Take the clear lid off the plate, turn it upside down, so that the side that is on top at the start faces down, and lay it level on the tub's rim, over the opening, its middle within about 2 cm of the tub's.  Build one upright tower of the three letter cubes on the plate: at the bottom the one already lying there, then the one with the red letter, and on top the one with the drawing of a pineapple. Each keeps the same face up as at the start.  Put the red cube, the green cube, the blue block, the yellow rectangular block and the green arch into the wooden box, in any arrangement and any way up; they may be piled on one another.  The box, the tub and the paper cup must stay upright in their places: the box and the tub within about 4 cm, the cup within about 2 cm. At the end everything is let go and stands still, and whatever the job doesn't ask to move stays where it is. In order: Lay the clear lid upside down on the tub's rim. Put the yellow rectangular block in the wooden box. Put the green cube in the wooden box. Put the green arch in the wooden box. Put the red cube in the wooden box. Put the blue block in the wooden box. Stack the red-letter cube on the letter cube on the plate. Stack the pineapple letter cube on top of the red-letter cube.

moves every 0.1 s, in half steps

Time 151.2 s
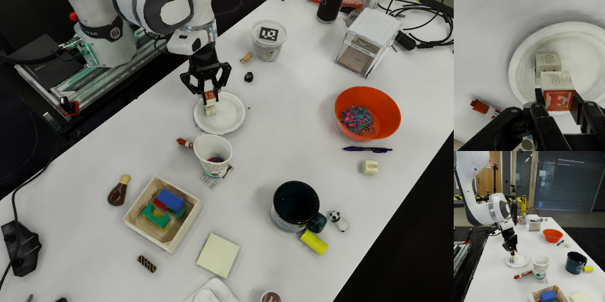C562 R487677383511594468595500531030e425524424

R494496495
R495500496
R497502498
R498502499
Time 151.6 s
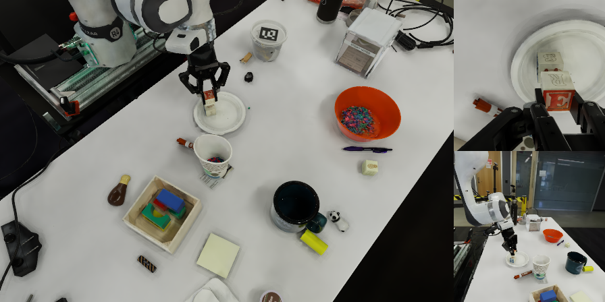C562 R486677383511594468595500531030e424523424

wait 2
R500506497
R500510497
R498520496
R499528494
R502528494
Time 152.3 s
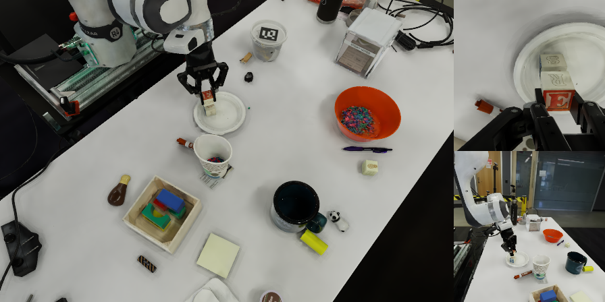C562 R485678383511594467595500531030e425523424

R506524492
R509520492
R509516492
R509516492
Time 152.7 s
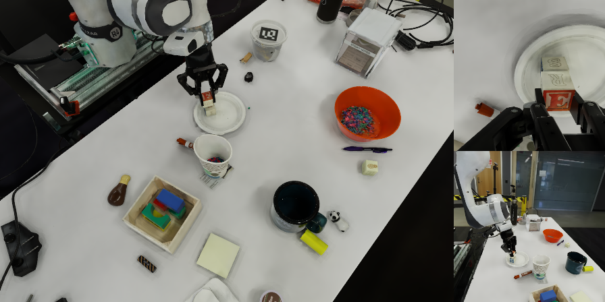C562 R485679383511594467595500531030e426524422

R509514492
R508514493
R505510497
R504506498
